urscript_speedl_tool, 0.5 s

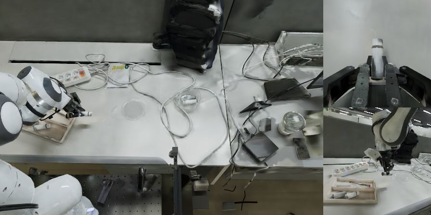R -376 1038 479, 34 94 -3, 3 -4 -100, 21. Camera 1150, 1 90 44, 100 -1 0

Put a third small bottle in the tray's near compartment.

speedl(in_tool([-0.143, 0.024, -0.034, 0.05, 0.09, -0.04]), a=5)
rq_move(222)
